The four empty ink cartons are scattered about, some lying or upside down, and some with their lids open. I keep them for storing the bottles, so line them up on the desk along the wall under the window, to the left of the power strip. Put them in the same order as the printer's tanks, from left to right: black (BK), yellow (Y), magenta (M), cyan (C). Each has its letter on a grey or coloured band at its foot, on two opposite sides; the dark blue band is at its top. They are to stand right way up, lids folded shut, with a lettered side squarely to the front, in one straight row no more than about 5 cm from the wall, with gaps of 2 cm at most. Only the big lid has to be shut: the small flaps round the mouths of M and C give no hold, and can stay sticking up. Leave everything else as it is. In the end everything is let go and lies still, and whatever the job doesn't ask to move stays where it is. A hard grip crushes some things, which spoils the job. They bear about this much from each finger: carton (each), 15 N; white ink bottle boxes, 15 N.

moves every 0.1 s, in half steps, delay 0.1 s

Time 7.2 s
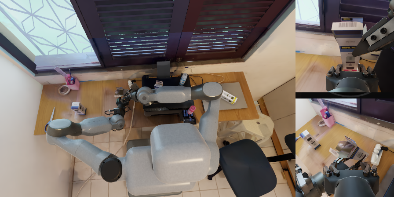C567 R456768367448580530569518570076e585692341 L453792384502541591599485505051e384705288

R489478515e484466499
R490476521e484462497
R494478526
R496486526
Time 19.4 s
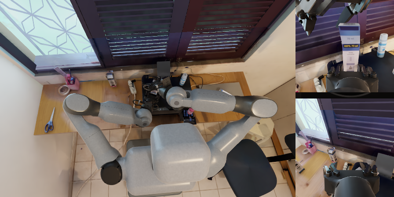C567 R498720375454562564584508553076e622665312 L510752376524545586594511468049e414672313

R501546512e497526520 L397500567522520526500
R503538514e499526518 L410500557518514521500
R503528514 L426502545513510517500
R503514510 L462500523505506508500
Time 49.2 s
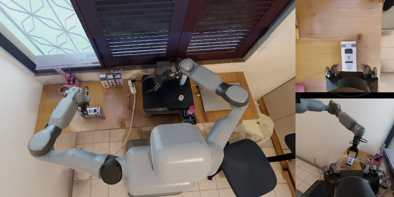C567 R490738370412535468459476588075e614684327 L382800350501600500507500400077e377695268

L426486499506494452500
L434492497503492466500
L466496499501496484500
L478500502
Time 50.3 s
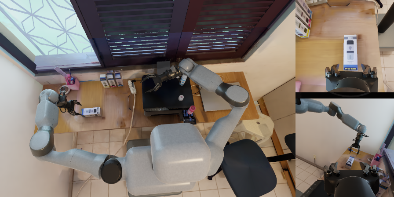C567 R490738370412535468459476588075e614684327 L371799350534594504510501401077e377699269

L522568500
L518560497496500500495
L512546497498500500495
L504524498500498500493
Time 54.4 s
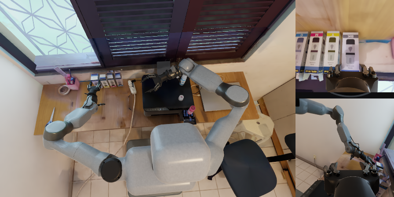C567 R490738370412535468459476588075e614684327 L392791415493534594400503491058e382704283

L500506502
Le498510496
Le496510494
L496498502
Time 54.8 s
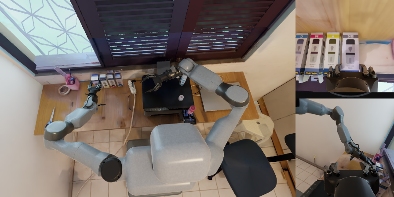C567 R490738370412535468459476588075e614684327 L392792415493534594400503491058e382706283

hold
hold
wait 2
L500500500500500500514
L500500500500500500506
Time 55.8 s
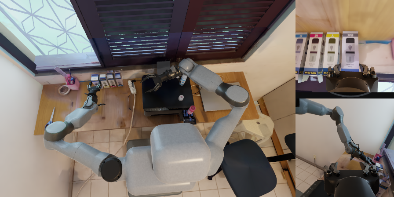C567 R490738370412535468459476588075e614684327 L392792415493534594400503491065e382706282

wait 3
L501498492
L501496486
L504492478
L506490472
L506490470
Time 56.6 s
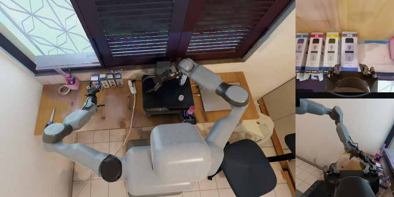C567 R490738370412535468459476588075e614684327 L391791412492534594400502491065e380705279

L508490471
L509490465
L509492457
L513496427500502500525e481504428
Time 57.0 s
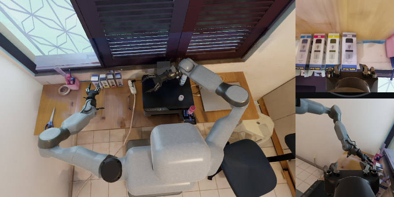C567 R490738370412535468459476588075e614684327 L391788405492534594400502491065e378704272

L517498401500502500524e479506404
L519504375498500496517
L526502366498502496505
L522504387
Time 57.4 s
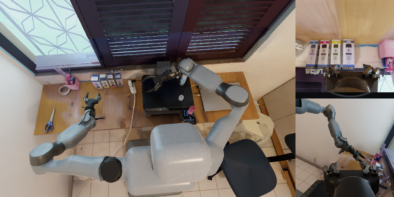C567 R490738370412535468459476588075e614684327 L393788383492534594400501491088e374705253

L520502415
L513498457
L507504484
L508498501
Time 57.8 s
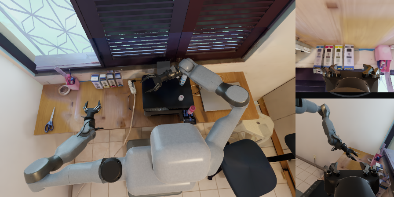C567 R490738370412535468459476588075e614684327 L395788369493535594400502491088e374705237

L506498500
L506500500
L504500502
hold
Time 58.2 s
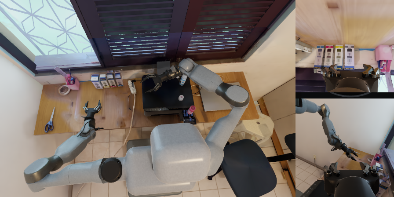C567 R490738370412535468459476588075e614684327 L395788369493534594400502492088e374705237

hold
hold
hold
hold
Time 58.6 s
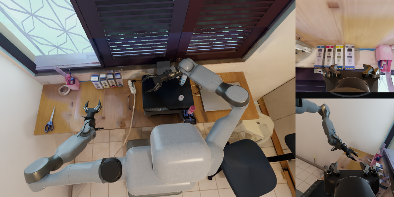C567 R490738370412535468459476588075e614684327 L395788369493534594400502492088e374705238

hold
hold
hold
hold
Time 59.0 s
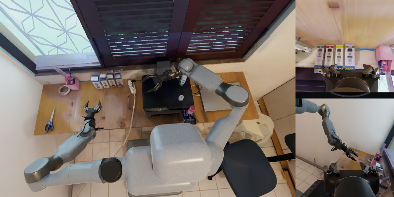C567 R490738370412535468459476588075e614684327 L395788369493534594400503492088e374705238

hold
hold
hold
hold
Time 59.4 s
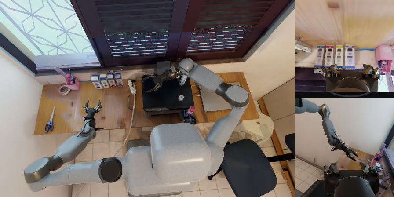C567 R490738370412535468459476588075e614684327 L395788369493534594400503492088e374705238

done
